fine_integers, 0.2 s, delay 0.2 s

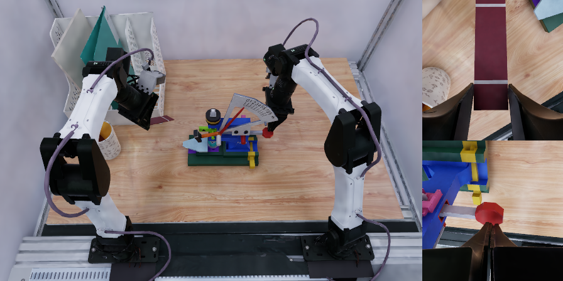R 335 -133 148, 0 14 -99, -3 -99 -14, 0. L 337 257 175, 25 -31 -92, -60 -79 10, 35. Camera -200 51 920, 53 0 -85, -1 -100 -1
33529,-13267,14809,-29965,396,57,0,33694,25655,17549,27316,-8901,5040,3493

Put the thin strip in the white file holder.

33660,-13241,14740,-30020,271,140,0,40085,27260,21293,29810,-1515,9162,0
